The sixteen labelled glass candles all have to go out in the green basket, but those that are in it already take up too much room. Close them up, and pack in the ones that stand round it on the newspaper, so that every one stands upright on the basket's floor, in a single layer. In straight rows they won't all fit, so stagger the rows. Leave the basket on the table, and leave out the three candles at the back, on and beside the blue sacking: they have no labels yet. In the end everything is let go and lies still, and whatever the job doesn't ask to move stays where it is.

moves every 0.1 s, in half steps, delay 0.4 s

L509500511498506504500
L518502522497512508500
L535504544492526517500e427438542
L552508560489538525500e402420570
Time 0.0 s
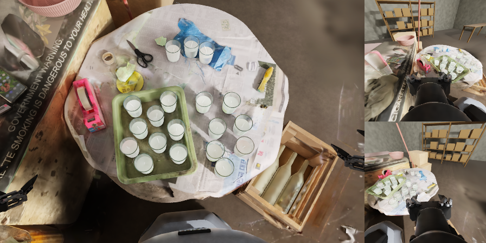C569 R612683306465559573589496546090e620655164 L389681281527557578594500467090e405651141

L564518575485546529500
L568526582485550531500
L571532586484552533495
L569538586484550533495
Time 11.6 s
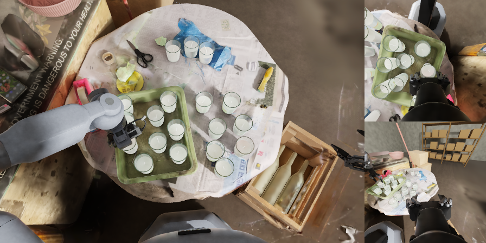C569 R612683306465559573589496546090e620655164 L447740319498600499411498454070e386622266

L502504500498500500505
hold
hold
hold
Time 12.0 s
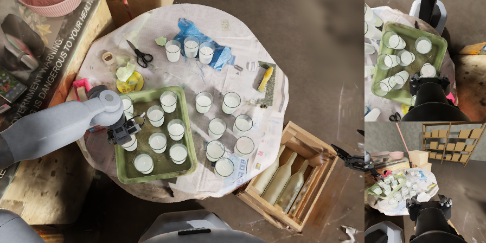C569 R612683306465559573589496546090e620655164 L446741321498600500412498453075e387623267

hold
hold
hold
L502474500
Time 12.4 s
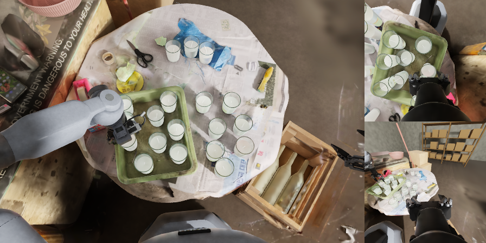C569 R612683306465559573589496546090e620655164 L446741321498600499412498453077e387622267

L502448500
L511456493
L518482480
L536496446500502500506
L550494427500500500506
L560496414500502500505
L560496414
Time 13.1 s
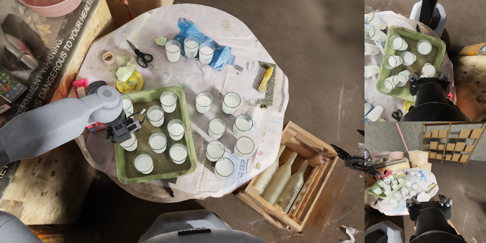C569 R612683306465559573589496546090e620655164 L448735320498600499412498453077e387620266

L547496435
L531498457
L514500479
L505500490
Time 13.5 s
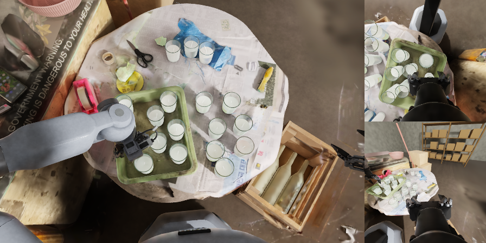C569 R612683306465559573589496546090e620655164 L457734306498600499412498452083e386620265

hold
hold
hold
L500514500
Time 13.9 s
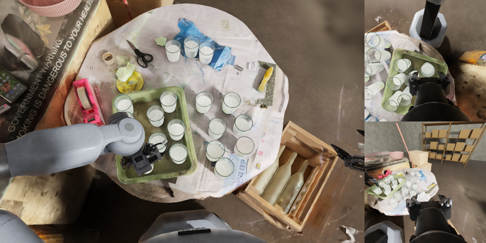C569 R612683306465559573589496546090e620655164 L463734298498600499411498454083e387620267

L502528500
L500534498
L498534498
L498524500500500500469
L498514500500500500469
L498502502500500500478
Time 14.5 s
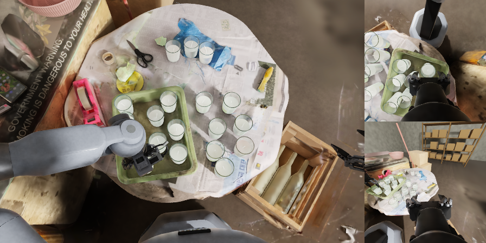C569 R612683306465559573589496546090e620655164 L463737298498600499411498454083e388621267

L496496502500500500486
L481492506500500500486
L467488510500500500486
L454492517
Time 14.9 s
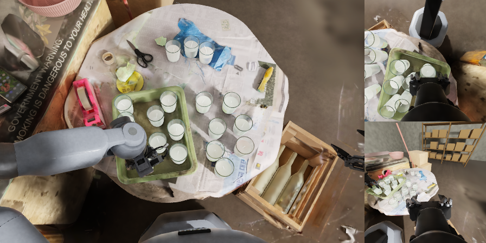C569 R612683306465559573589496546090e620655164 L463741298498600499411498454068e388623268

L446496520
L450500519
L460504516
L479508510
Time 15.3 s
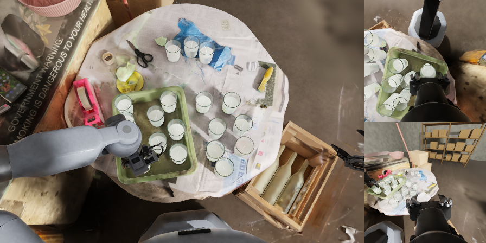C569 R612683306465559573589496546090e620655164 L460740298498600499411498454068e386622266

L489510507
L498508504500500500514
L498506502500500500510
L498504500500500500507
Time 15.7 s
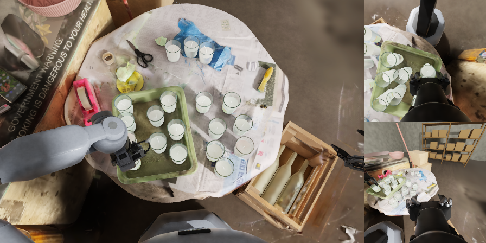C569 R612683306465559573589496546090e620655164 L450740301498600499411498454068e382622260

hold
hold
hold
L498474500
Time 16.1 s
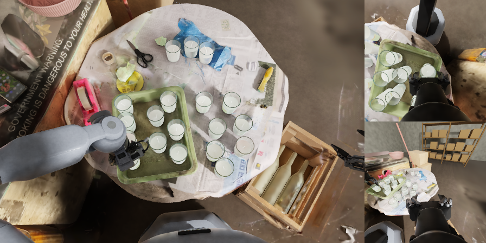C569 R612683306465559573589496546090e620655164 L450741302498600499411498454077e382622260

L500448500
L513458511502490500500
L522482518502482500500
L539496526500466500505
L554496538500450500505
L569496548502440500505
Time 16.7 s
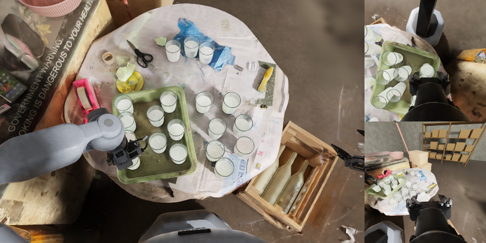C569 R612683306465559573589496546090e620655164 L450736302498600498412498452077e382620259

L575496552502434500500
L573496550500440500500
L567498548500444498500
L548498535502460498500
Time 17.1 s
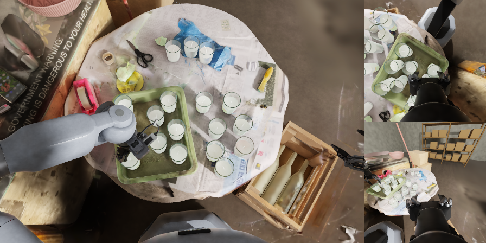C569 R612683306465559573589496546090e620655164 L458734308498600498431497428081e387621266

L532500522502476500500
L515500512500488500500
L486496515503498506500
L492500503
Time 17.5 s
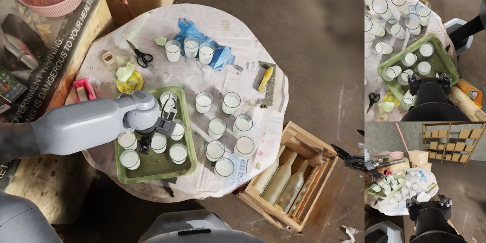C569 R612683306465559573589496546090e620655164 L472734317499600498467498406083e397625277

hold
hold
hold
L500514500
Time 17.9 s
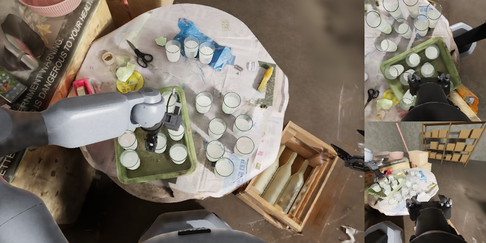C569 R612683306465559573589496546090e620655164 L474734319499600498475498403083e404618281

L500528500
L500538498
L500536498e521494512
L500524498498502500470e523480511
L494510501500502502470
L496500504502500500479
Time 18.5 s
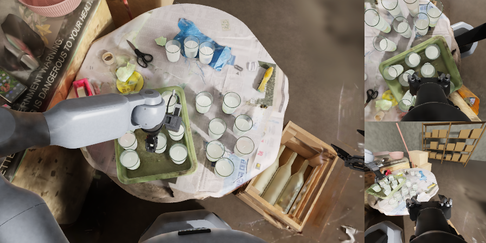C569 R612683306465559573589496546090e620655164 L474737319499600499475498403083e404619282

L498494500500500500484
L484490496500500500484e509460495
L475486493500500500484e503448490
L457490489
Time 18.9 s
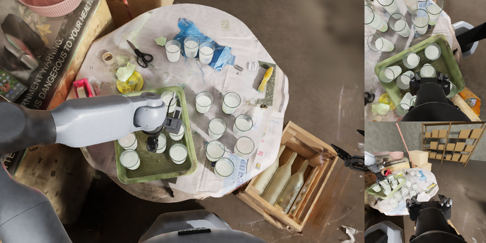C569 R612683306465559573589496546090e620655164 L475741319499600498474498403069e407617283

L455496485
L459502486
L469504489e497472488
L485508494e512470499
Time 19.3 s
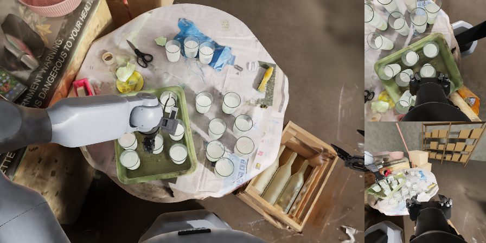C569 R612683306465559573589496546090e620655164 L471740317499600498474498403069e407612282

L490508499
L498506500500500500514
L502504502500500500509
L502502502500500500506e517484506
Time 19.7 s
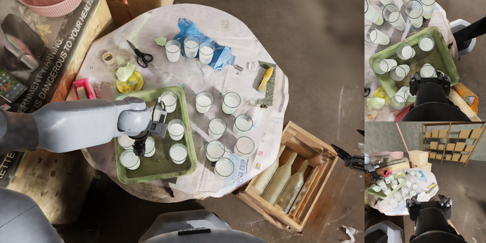C569 R612683306465559573589496546090e620655164 L464740315500600498475498403069e404608279

L502502500e516482504
hold
hold
hold
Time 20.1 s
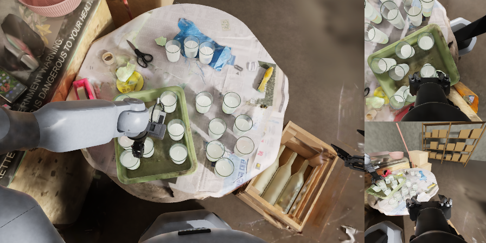C569 R612683306465559573589496546090e620655164 L463741315499600498475498403078e405607279

hold
hold
L500474500
L500446500
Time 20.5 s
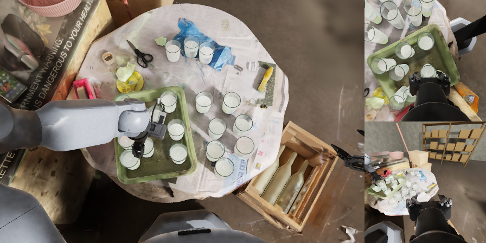C569 R612683306465559573589496546090e620655164 L463742315499600498474498403078e407605280

L506458519502498498500
L512484538502494498500e531478509
L518496572500488500506e555490530
L521494607502486502506
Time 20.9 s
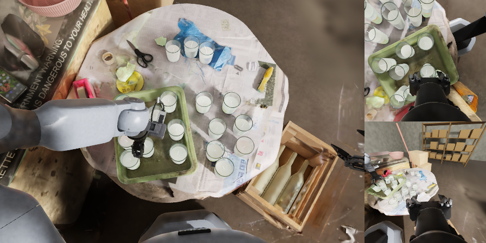C569 R612683306465559573589496546090e620655164 L463738314499600497474497403078e408604279

L527496624502482500500
L531498622502482500500
L522498593502486500500
L515498564502492498500
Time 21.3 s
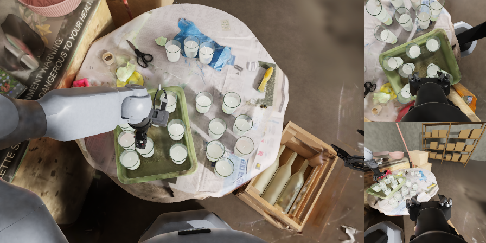C569 R612683306465559573589496546090e620655164 L465735321500600497479497402079e412599280

L507500529
L503502508
L502502498
hold
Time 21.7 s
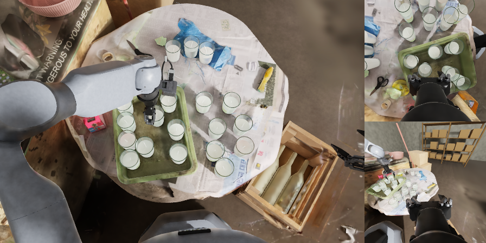C569 R612683306465559573589496546090e620655164 L471734345499600498490498400083e424605288

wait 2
L502514498
L500528498
L500536498
L498534500
L498524500500500502469
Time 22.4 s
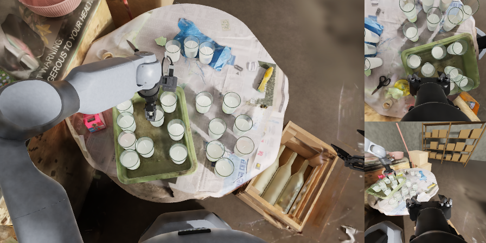C569 R612683306465559573589496546090e620655164 L471734347500600499491499400083e425606289

L498514500500500502469
L498500502500500500479
L496496502500500500484
L479492508500498500484
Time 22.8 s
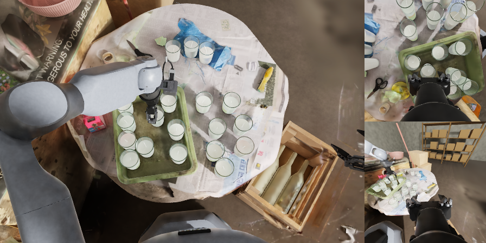C569 R612683306465559573589496546090e620655164 L472740347500600498491498400078e426610291

L462486514500498500484
L445488524
L439492528
L443500522
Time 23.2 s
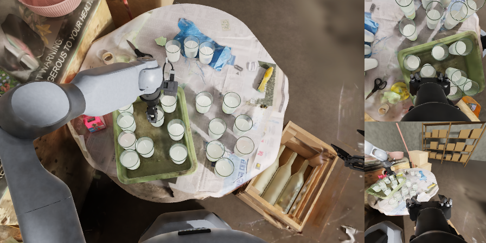C569 R612683306465559573589496546090e620655164 L471741346500600497491497400069e425611291

L454502519
L475508511
L487510505
L496508502502500502514
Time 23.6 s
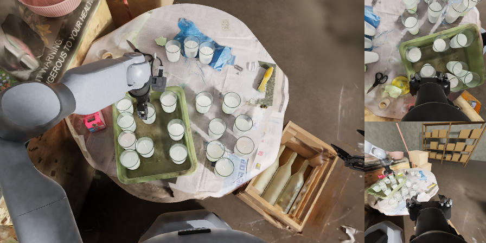C569 R612683306465559573589496546090e620655164 L463740349501600497491497400069e422610290

L498504504502500502509
L498504500500500500506
Le492508499
hold
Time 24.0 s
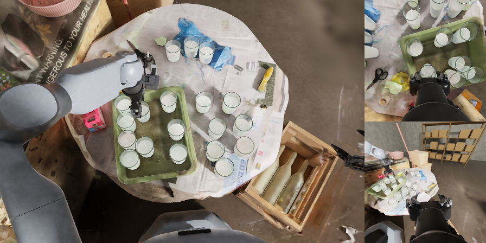C569 R612683306465559573589496546090e620655164 L457741351500600497492497400069e421611289

hold
hold
hold
L498474502
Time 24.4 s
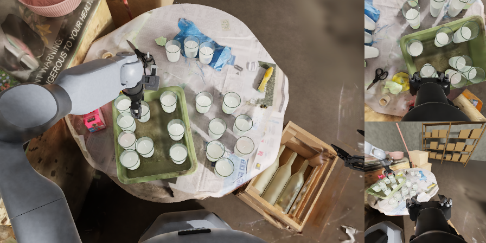C569 R612683306465559573589496546090e620655164 L457742352500600498492498400078e420612289

L498446502
L513456509502502500500
L531482513502506500500
L564498521498510500506
L589496534500512500506
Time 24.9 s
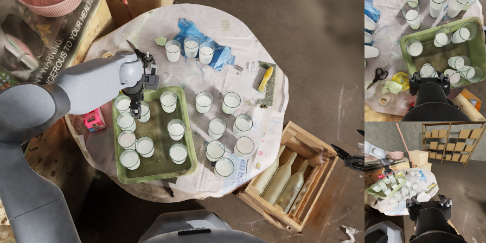C569 R612683306465559573589496546090e620655164 L457739351500600497492497400078e420611289

L600496539502514498500
L596496539500514498500e559544527
L569500530500508500500e538544518
L554500522500504498500
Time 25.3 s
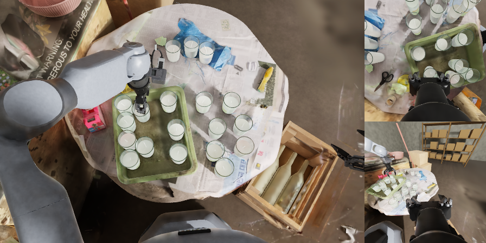C569 R612683306465559573589496546090e620655164 L462735354499600498489497401079e424609290

L523500511
L508500505
hold
hold
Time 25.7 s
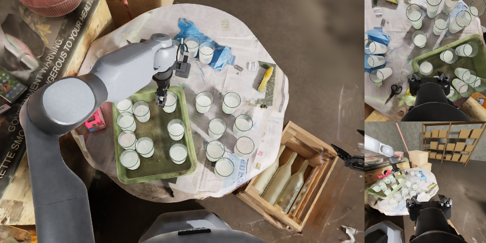C569 R612683306465559573589496546090e620655164 L482734361499600498479498402083e437616295

hold
hold
hold
L500514500
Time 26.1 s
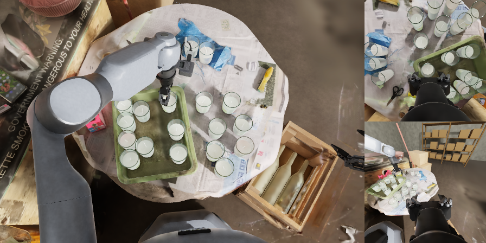C569 R612683306465559573589496546090e620655164 L484734362499600498479498402083e439617296

L498528500
L498534500
L500534500e492538503
L500524500500500500469e488534503
L504514496498498498469
L502498502500500500479
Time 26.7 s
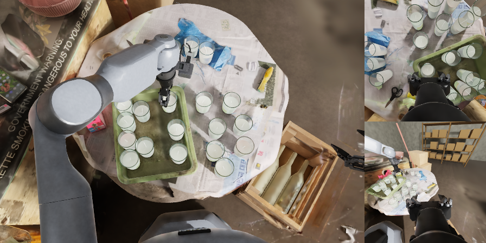C569 R612683306465559573589496546090e620655164 L484736362500600498479498402083e439619296

L500492502500500500484
L486488502500500500484e478504496
L471484505502500500484e467502492
L461490506
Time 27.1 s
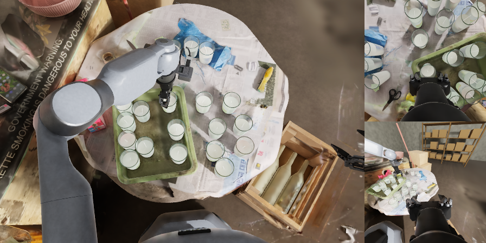C569 R612683306465559573589496546090e620655164 L483741362500600498478498402069e437624296

L455496503
L459498508
L461502508
L481504504
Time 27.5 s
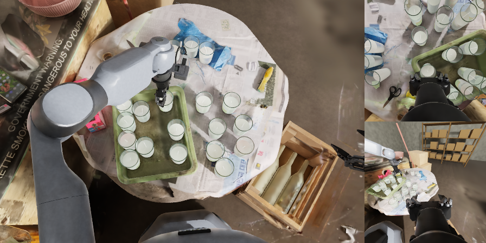C569 R612683306465559573589496546090e620655164 L480740363499600498478498402070e434625296

L490508503e488518499
L500508502500500500514e490520499
L504504500500498498508
L504502500500500500506
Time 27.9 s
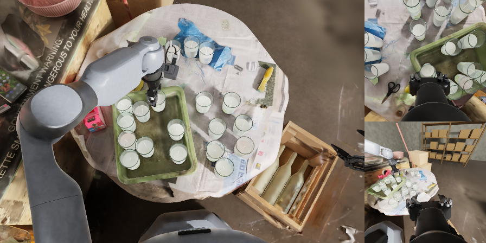C569 R612683306465559573589496546090e620655164 L471740363499600498478498402070e429625294

hold
hold
hold
hold
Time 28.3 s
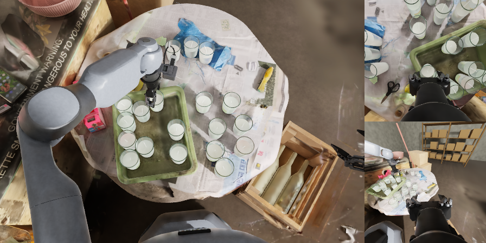C569 R612683306465559573589496546090e620655164 L471741363499600498479498402078e427627294

L500474500
L500448500
L511454487502508498500
L523480470502518498500
L548496427498540500506
L567494399500556500506
L577494384500562500500e483478490
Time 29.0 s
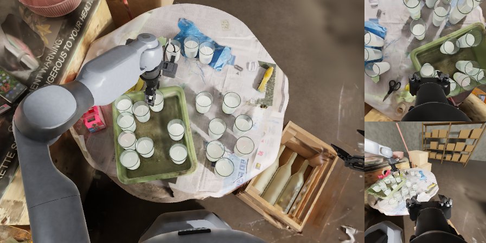C569 R612683306465559573589496546090e620655164 L471736363499600498477498403078e426624294

L575496379498562500500e491486493
L562498408498546498500
L543496440500530500500
L519496476500514500500
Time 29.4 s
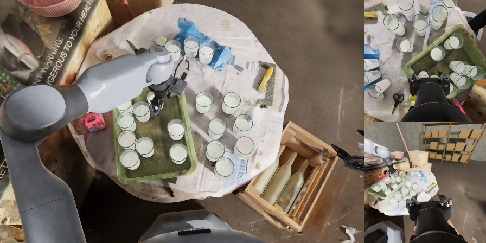C569 R612683306465559573589496546090e620655164 L481734349498600499449499414083e424618292

L507498493
hold
hold
hold
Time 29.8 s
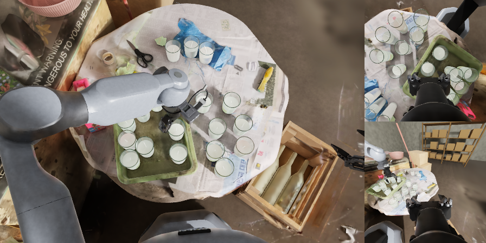C569 R612683306465559573589496546090e620655164 L492734332498600499427498432083e423616291

L500512502
L500526502
L500536498
L500536496
L500524498500498500469e498528504
L500514498500498500469e494524501
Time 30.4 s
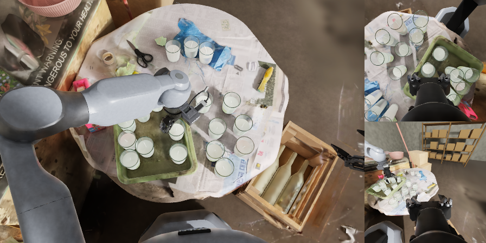C569 R612683306465559573589496546090e620655164 L492735333499600499426499433083e423616291

L502502498498500500478
L500496500498500500486
L487490511500500500486
L474486521500500500486
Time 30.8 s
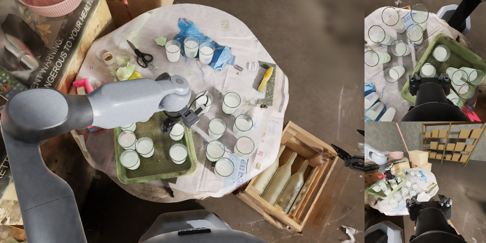C569 R612683306465559573589496546090e620655164 L492741332498600499426498432071e424620292

L454488539e473506489
L445496546e471512489
L447500545
L451498541
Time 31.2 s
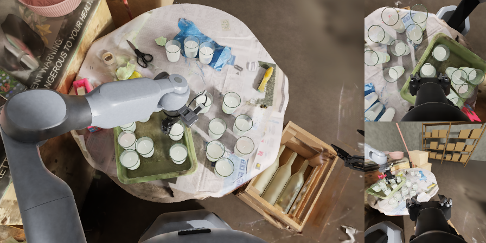C569 R612683306465559573589496546090e620655164 L490740333498600498426498433068e422621292

L461502530
L472506521
L487510509
L493512505
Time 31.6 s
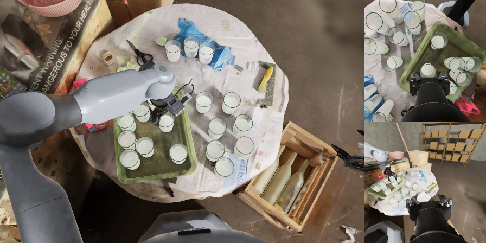C569 R612683306465559573589496546090e620655164 L480739341498600499426498433068e418622290

L498508502500500498514
L500506502500500500510
L500504500500500500508
hold
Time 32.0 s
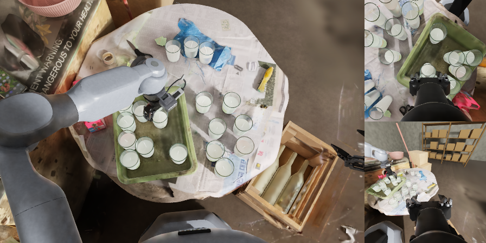C569 R612683306465559573589496546090e620655164 L475741345498600499426498432068e417623290

hold
hold
L500476498
L500448498
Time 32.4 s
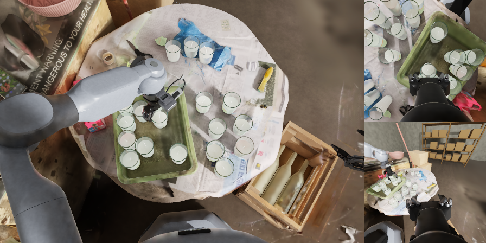C569 R612683306465559573589496546090e620655164 L475741346498600499426498432077e416623290

L511456491
L518482478
L533498439498504500500
L545494418500506500500
L558494396500510500506
L563494384498510498506
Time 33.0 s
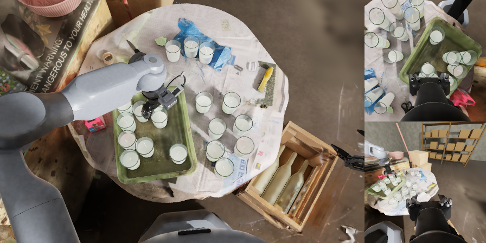C569 R612683306465559573589496546090e620655164 L475735344498600499427498432077e415620288

L558494390498510498500
L553494401500510500500
L540496428500508500500
L529498451
